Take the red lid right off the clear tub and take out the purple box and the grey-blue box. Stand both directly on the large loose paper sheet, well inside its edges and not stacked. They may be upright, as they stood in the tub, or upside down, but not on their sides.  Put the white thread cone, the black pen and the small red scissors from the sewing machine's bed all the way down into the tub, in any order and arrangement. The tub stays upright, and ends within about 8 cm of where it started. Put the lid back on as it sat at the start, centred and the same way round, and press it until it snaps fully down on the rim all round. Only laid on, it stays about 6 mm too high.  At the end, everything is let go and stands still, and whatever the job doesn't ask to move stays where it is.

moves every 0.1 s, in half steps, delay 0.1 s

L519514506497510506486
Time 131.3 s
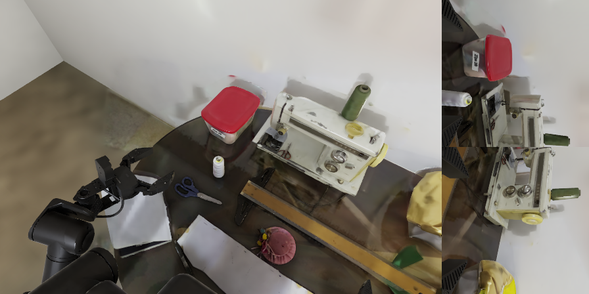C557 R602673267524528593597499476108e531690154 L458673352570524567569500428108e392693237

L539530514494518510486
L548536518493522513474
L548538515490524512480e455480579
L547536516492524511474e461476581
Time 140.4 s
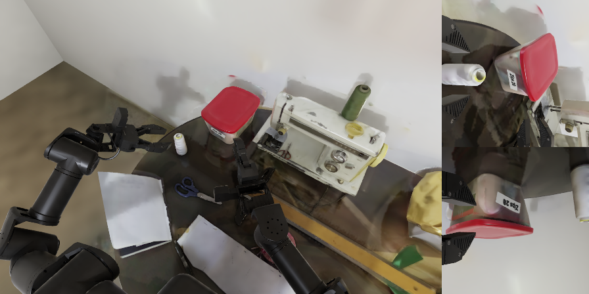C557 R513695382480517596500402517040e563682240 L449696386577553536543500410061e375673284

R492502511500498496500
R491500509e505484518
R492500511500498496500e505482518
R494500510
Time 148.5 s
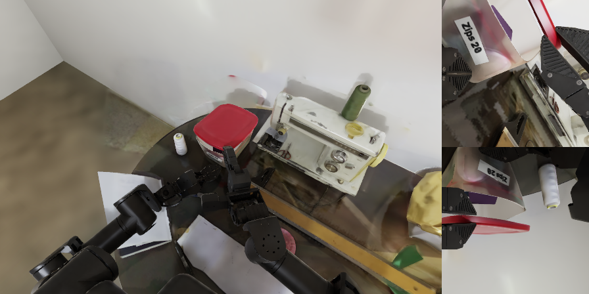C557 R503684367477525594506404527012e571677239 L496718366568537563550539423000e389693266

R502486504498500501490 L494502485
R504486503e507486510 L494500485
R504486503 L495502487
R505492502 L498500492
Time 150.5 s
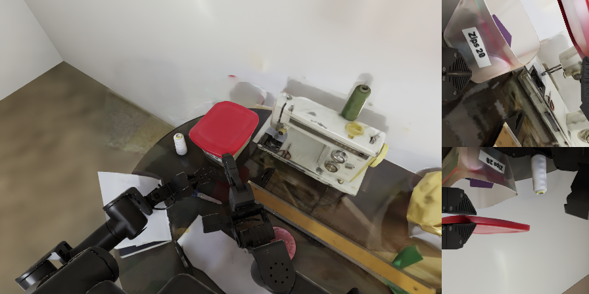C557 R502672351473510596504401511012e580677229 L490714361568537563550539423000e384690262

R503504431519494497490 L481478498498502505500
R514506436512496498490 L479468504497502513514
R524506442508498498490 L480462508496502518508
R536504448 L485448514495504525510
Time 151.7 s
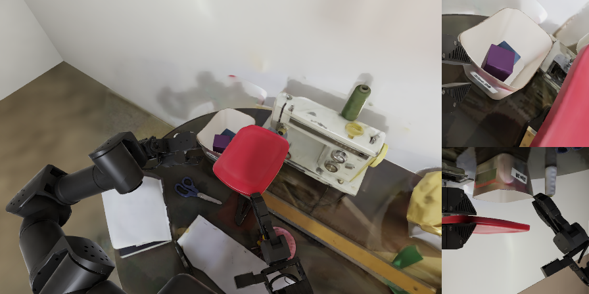C557 R525673319474499596501400499012e597666192 L479690368544578546517543411031e383660307

R553504455500504500490 L490466555490512525529
R554502456499506498490 L502478555490512523536
R553504455 L513488552491512522523
R553502455497504499490 L534500539489514522514
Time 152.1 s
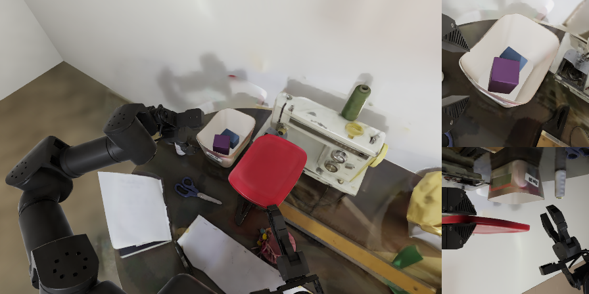C557 R536673310477499597501400499012e600654180 L478685378533588535501537407069e391645318

R556504455 L546506533489514522505
R551504456497504499490 L556510530489514522500
R554504456 L557512527489514522500
R551504456497504499490 L558512526489514522500
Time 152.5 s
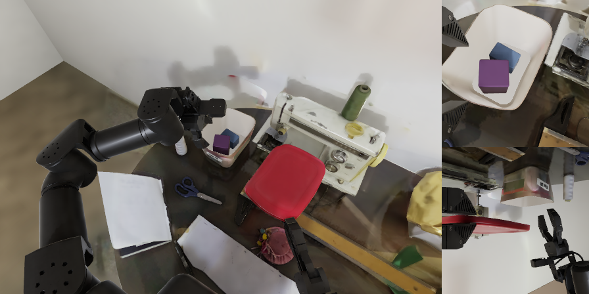C557 R547674301479500598500400500012e601640171 L488686384522595524486527405078e407640327

R556504455 L557514527490514523500
R553506455497504499490 L532508519496508513500
R558508455497506499490 L507502510
R556508455 L496500505
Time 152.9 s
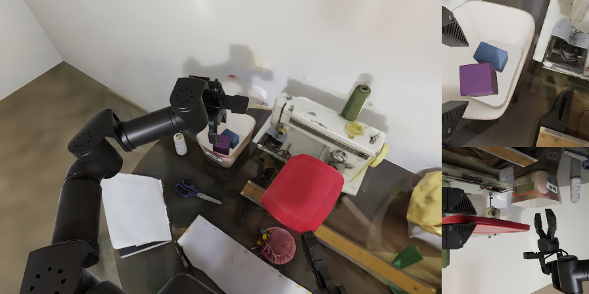C557 R557674292482501598500400501012e600626164 L497688387512598517475519405078e423637331

R556508455497504499490e489432492 L499500503e498484501
R558506456496506497490e489434497 Le498482501
R553510455496504497490 L497496504
R556508455497504499490
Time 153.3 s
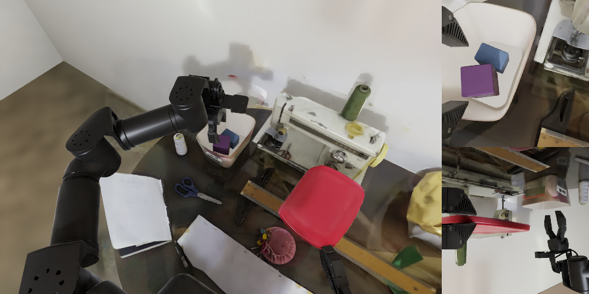C557 R568674283485501599500400501012e597613161 L497688388512598517475520405078e422635331

R558510455497506499490
R552506457
R542506465497504499490
R537506472
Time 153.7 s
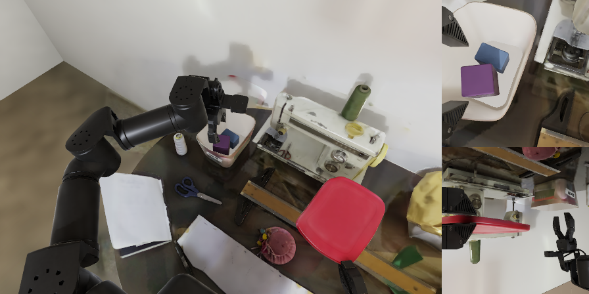C557 R579675275487502599500400502012e594606160 L497688388512598517475520405078e422635331

R521504485
R518504486
R517502485498502501490
R519504485e497484508 Le498486501
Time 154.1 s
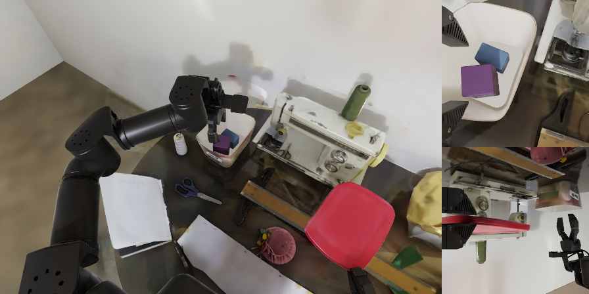C557 R583675271488503599500400503012e593604160 L497688388512598517475520405078e422634331

R514502488 Le498486501
R511502490
R512500492
R512502492
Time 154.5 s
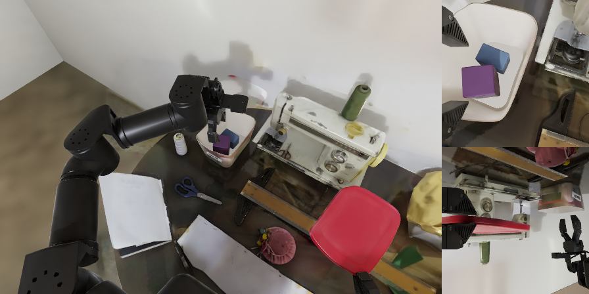C557 R586675269489503599500400503012e593601160 L497688388512598517475520405078e422633331

R512502492
R509502491500502500490
R506502495
hold
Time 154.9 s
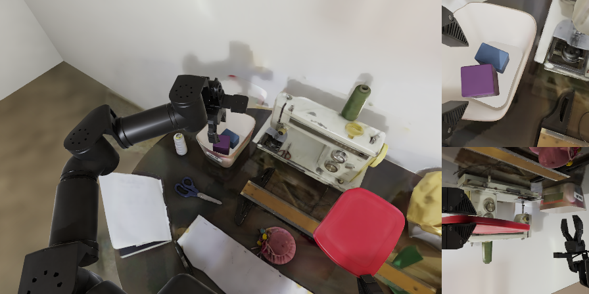C557 R588676267490503599500400503012e592601160 L497688388512598517475520405078e422633331

hold
hold
L504506500487492497500
L512512501476486497500
L513518504476486497500
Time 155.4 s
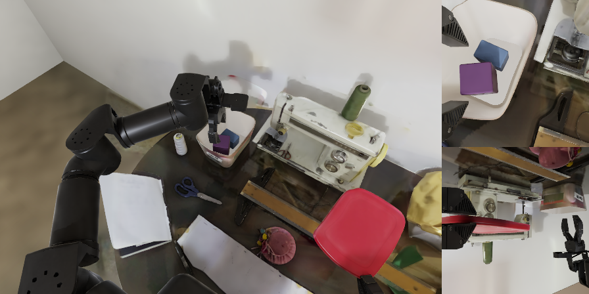C557 R588676267490503599500400503012e592601160 L498689387512599511479514403078e424633331

L511524503479486498500
L505538502483490498500
L504548503490496498500
L500554500
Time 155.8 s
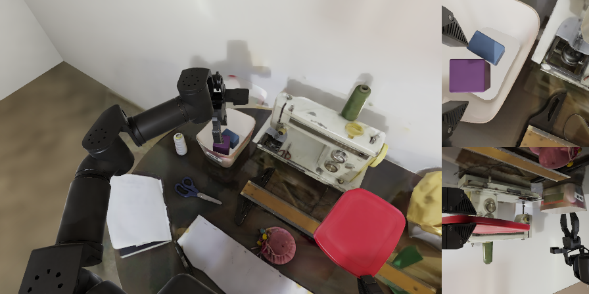C557 R588676267490503599500400503012e592601160 L499695388514599499486501401078e432635331

L503556496
L503550496
L503542496
L504522498499500498467
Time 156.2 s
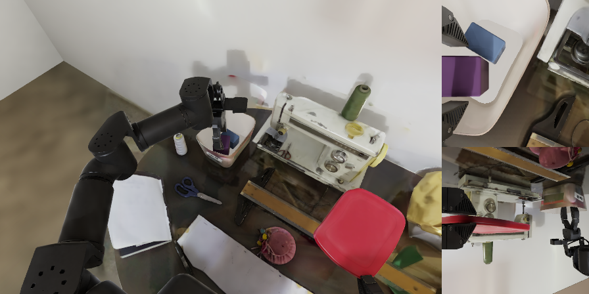C557 R588676267490503599500400503012e592601160 L499705388514599499487500401078e432639331

L502508499499500498467
L502500499500500500474
L500502500500500500489
L500502500500500500491
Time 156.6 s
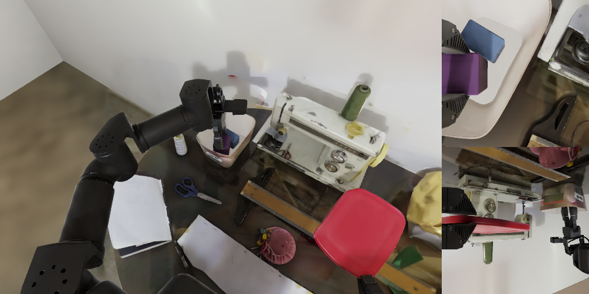C557 R588676267490503599500400503012e592601160 L500707388514599498487500401054e432640331

L500502500500500500491
L500502500500500500491
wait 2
L499476498
L499450498
L500420500
L497408499
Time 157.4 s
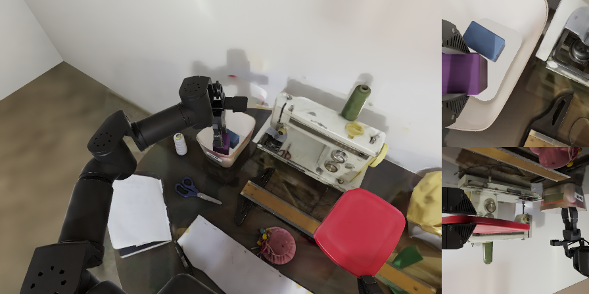C557 R588676267490503599500400503012e592601160 L499701387514599498487499401054e432638331

L497400499
L497396499
L497394499e501432497
L499394498e504428495
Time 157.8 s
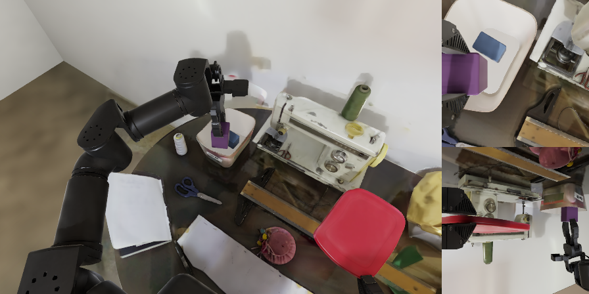C557 R588676267490503599500400503012e592601160 L499682386514599497487499401054e431629331

L496432502
L499474503
hold
hold
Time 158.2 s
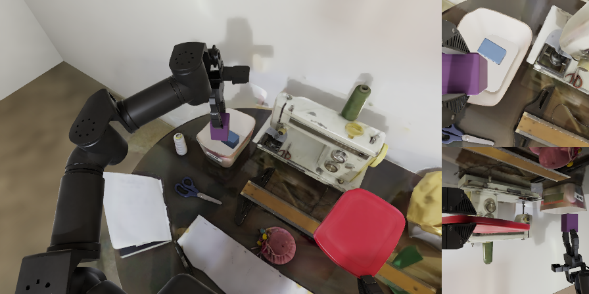C557 R588676267490503599500400503012e592601160 L498671386514599499487500401054e432621331

hold
hold
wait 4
L477496487502500495490
L454490472504500487490
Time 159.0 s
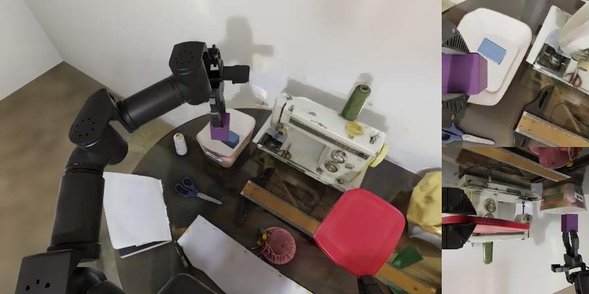C557 R588676267490503599500400503012e592601160 L498671386515599499487500401054e429621331

L443486469506498481490
L448488464507500483490
L449492463506500486490
L448494464504500487490e410508470
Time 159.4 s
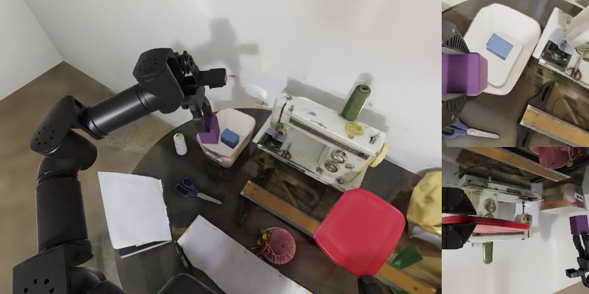C557 R588676267490503599500400503012e592601160 L486669380526597503489506401053e409624328

L446504465504500491490e421508469
L444508470
L449518466
L450524468499500503490
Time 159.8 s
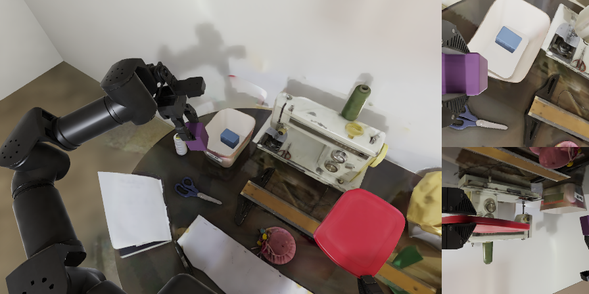C557 R588676267490503599500400503012e592601160 L475670373531595505489508401053e394626322

L448528468498500505490
L447530467498502505490
L445530468497502506490
L447530467497500506490
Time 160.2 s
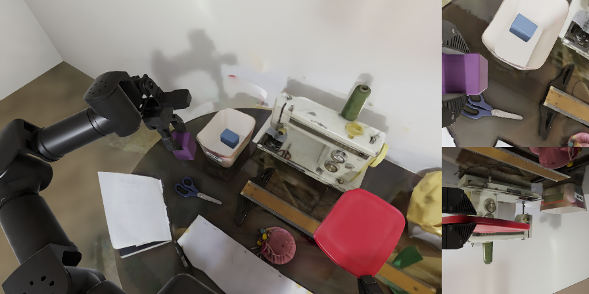C557 R588676267490503599500400503012e592601160 L464675366528596503488507401053e384629315

L447530467499500507490
L447530467499500507490
L447530467
L447530467498500505490
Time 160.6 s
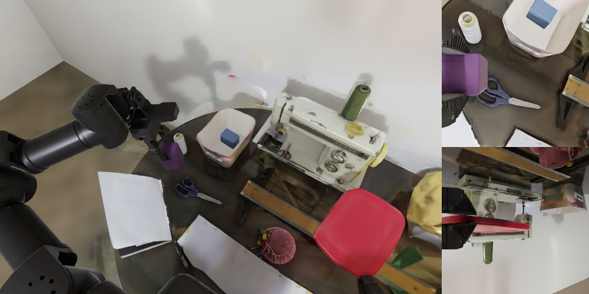C557 R588676267490503599500400503012e592601160 L454680360524597502488505401053e376630308

L447530467497500506490
L447530467497502506490
L445530468498502505490
L447530467498500505490
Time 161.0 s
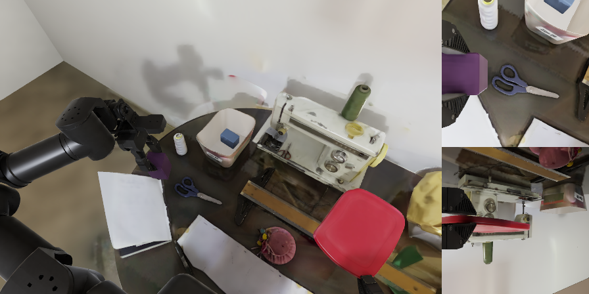C557 R588676267490503599500400503012e592601160 L443686353521598500487503401053e369632299

L447530467499500507490
L447530467499500507490
L450534468498500505490
L457534473497500504490e481484458
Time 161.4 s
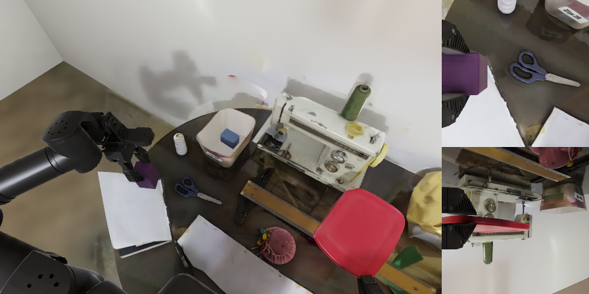C557 R588676267490503599500400503012e592601160 L432692347517599500487502401053e363632290

L473522482e489484474
L479520490500500504490
L485524492
L486526489
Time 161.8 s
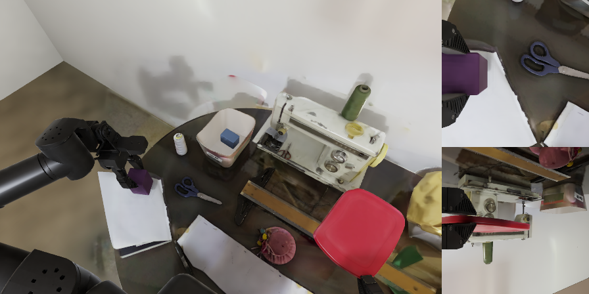C557 R588676267490503599500400503012e592601160 L427697344515599499487501401053e361630284

L489518492
L495516494
L496516497
L498516496
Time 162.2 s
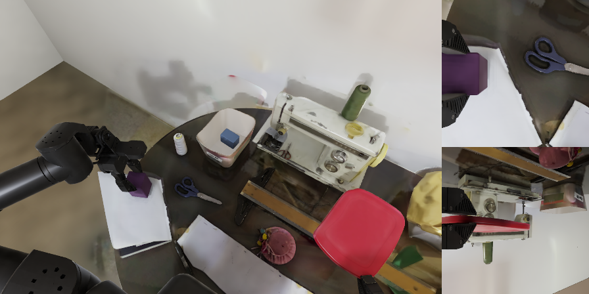C557 R588676267490503599500400503012e592601160 L425701343515599499487501401053e360631283

L496516497
L496516497
L497514499
L497512499
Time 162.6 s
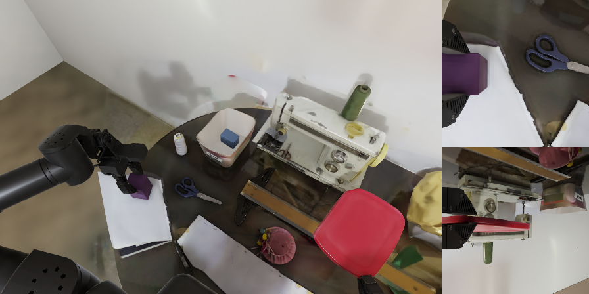C557 R588676267490503599500400503012e592601160 L425703342515599499487501401053e360631282

L497506499498500501528
L499502498498500501528
L500502500500500500522
L498502501501500502509
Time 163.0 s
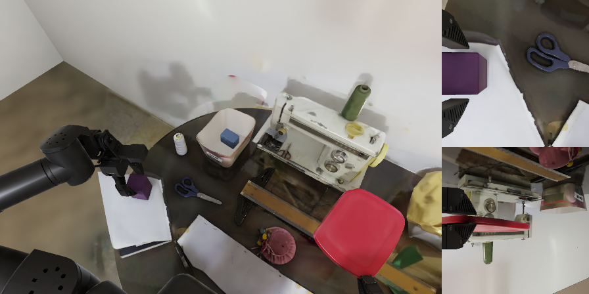C557 R588676267490503599500400503012e592601160 L425704342514599498487500401075e360631283

hold
hold
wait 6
L506468503
L511436508500502500500
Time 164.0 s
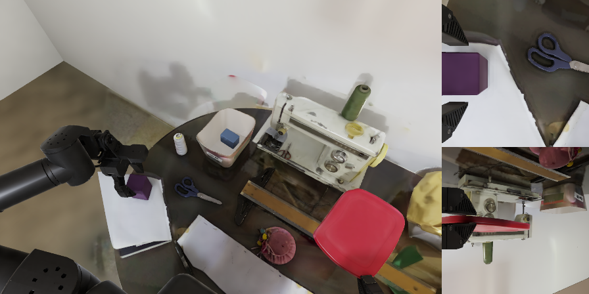C557 R588676267490503599500400503012e592601160 L424704342513599498487500401080e360631284

L525438523504506498500
L536456531506506499500
L546476537506506499500
L553488542504508500500
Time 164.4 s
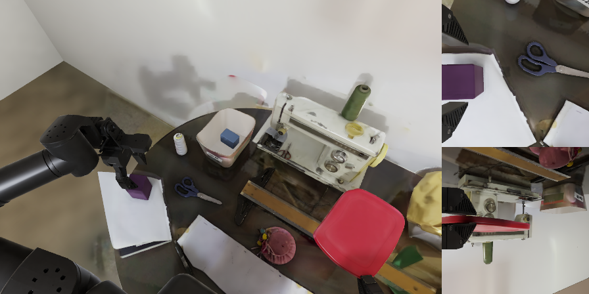C557 R588676267490503599500400503012e592601160 L430694346513599499483501401080e363631289

L556496543505510502494
L557496540505510502494
L557498540504510500493
L556498543504510500495
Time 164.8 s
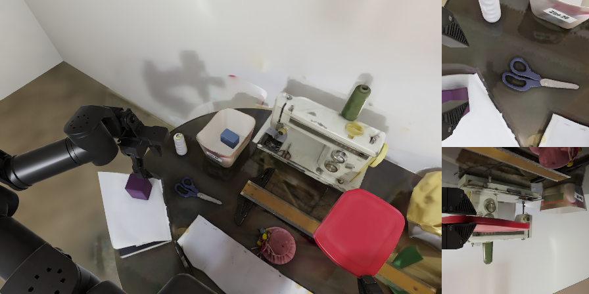C557 R588676267490503599500400503012e592601160 L442693354513599502476505403075e371632301

L556498543504510500495
L555496541503510501500
L555496541504510503495
L556496543505508502500
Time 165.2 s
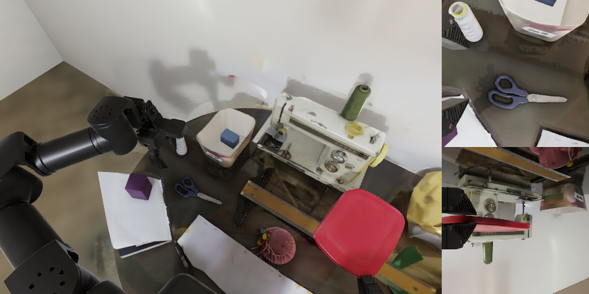C557 R588676267490503599500400503012e592601160 L454692363512599504468508405070e380634312

L555498541504510500495e551518539
L555498541504510500500e552518536
L557500540503508501500
L556498543503510501500
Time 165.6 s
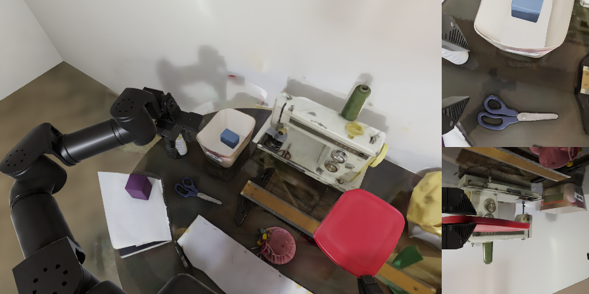C557 R588676267490503599500400503012e592601160 L466691371512599507461511408066e391636320

L556498543504510500500
L554498544505508502500
L556498543505508502500
L553498542504510500500
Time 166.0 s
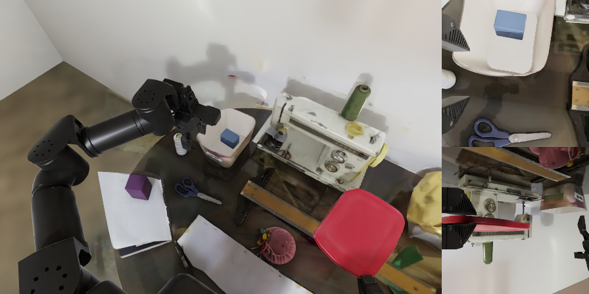C557 R588676267490503599500400503012e592601160 L478691380512599509455514412065e403637326

L552498545504510500500
L553498547505508502500
L554498544505508502500
L554496544505508502500
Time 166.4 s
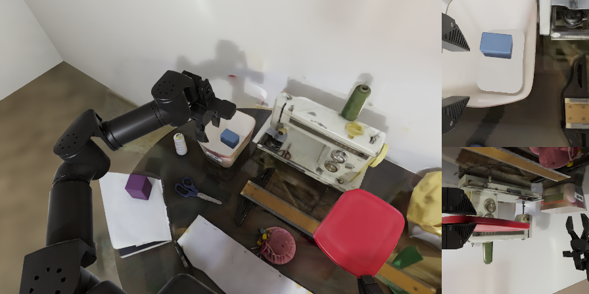C557 R588676267490503599500400503012e592601160 L490690388512599512448516416065e417636330

L549496542504508503500e567480508
L539496536503506501500e561480505
L527496531503504501500
L514500518
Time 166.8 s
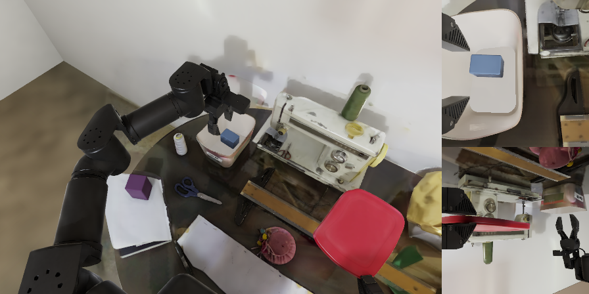C557 R588676267490503599500400503012e592601160 L500690395512598513443518420065e430633331

L513500516503502501500
L514498518
L516498514503502501500
L512498514
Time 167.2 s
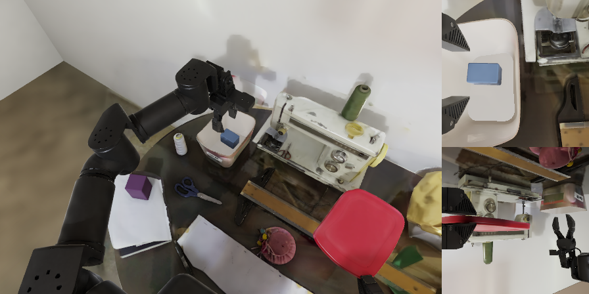C557 R588676267490503599500400503012e592601160 L504690398512598514441518421065e436633331

L508498512502502499500
L508498512
L508498512501502502500
L510498511
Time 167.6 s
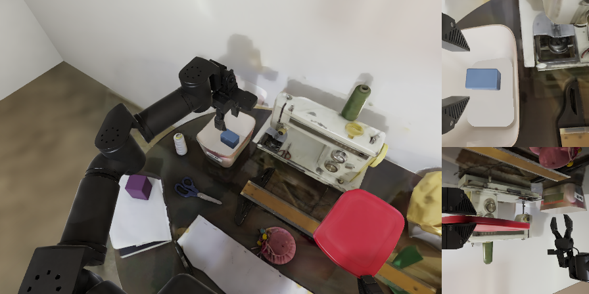C557 R588676267490503599500400503011e592601160 L506690400512598514440519422065e440632331

L505498509
L499498507
L497498504
hold
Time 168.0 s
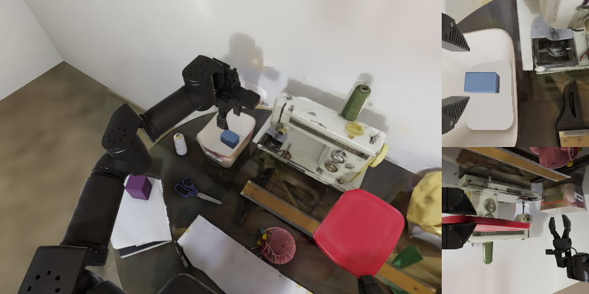C557 R588676267490503599500400503011e592601160 L508690401512598514439519423065e444632330

hold
L497500504
hold
hold
hold
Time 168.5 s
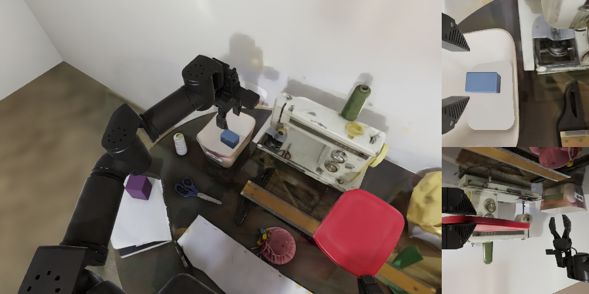C557 R588676267490503599500400503011e592601160 L507690401512598515440519423065e444632330

hold
L502526499502502499500
L501554502
L496572497
L496572497
L498570496
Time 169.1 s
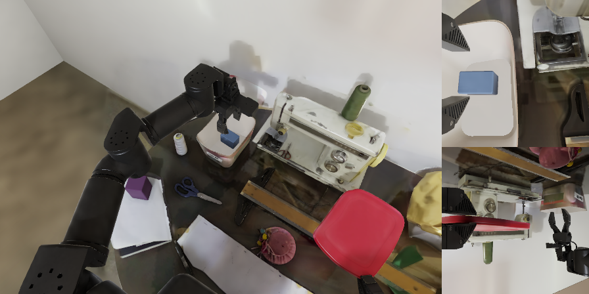C557 R588676267490503599500400503011e592601160 L508699402513598516439520423065e443636330

L498570496
L496568497
L496566497
L496556497
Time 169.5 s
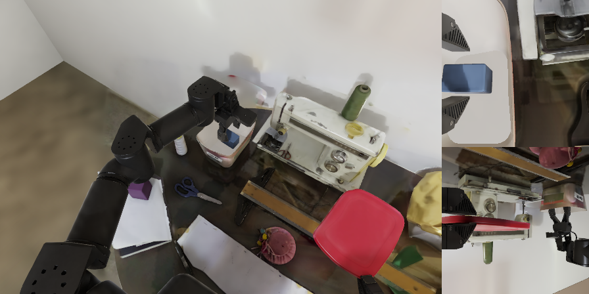C557 R588676267490503599500400503011e592601160 L508712402513598516439520424065e445641330

L496548497
L497528499498500501463
L496512497498500501463
L499504498500500500472
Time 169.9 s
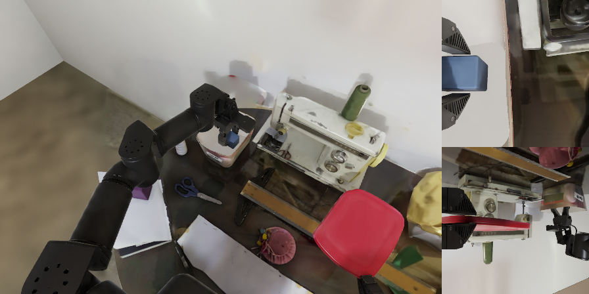C557 R588676267490503599500400503011e592601160 L508719402512598515439520424050e447644329

L499504498500500500487
L499504498498500501487
L497504499498500501487
L497504499
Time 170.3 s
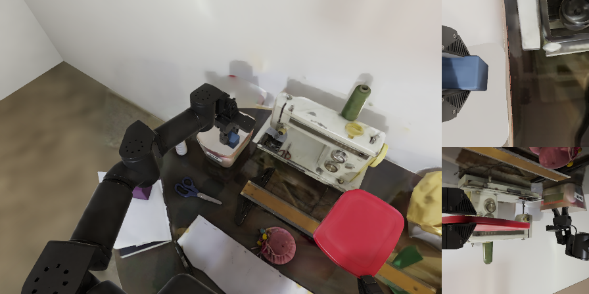C557 R588676267490503599500400503011e592601160 L508719402512598515438520424043e448644328

L497504499
L496478497
L496452497
L500422500
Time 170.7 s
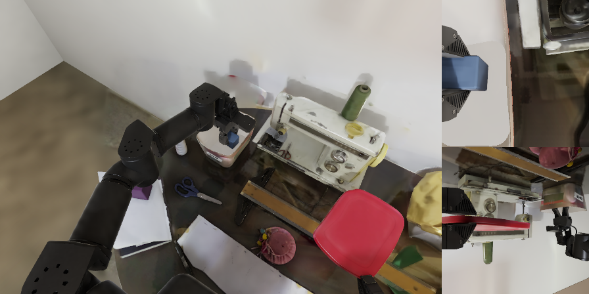C557 R588676267490503599500400503011e592601160 L507717401511598515438518423043e447643329

L503410496
L503400496
L503396496
L501394497e488468504
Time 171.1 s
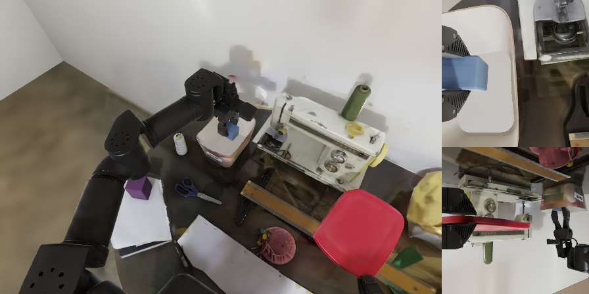C557 R588676267490503599500400503011e592601160 L507700400511598514438518423043e442636330

L501394497e492466502
L505436497
L504474500
hold
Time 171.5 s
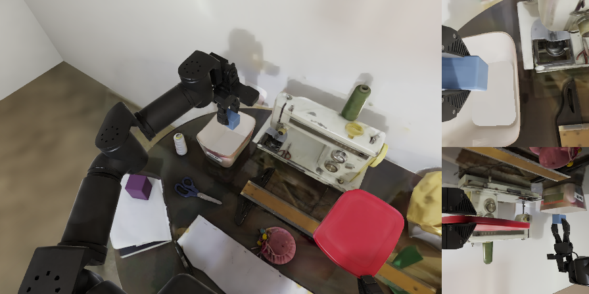C557 R588676267490503599500400503011e592601160 L507684400512598515438519424043e441631331

hold
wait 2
L489496474502504495490
L480492447505510488490
L478490435506516486490
